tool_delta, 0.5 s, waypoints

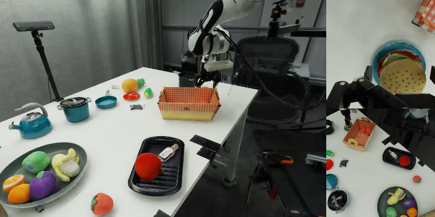R 222 423 941, 2 100 -3, -95 2 -31, 88. Camera 472, -1 48 88, 100 3 0

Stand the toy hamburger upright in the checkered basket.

R488502504498497499460
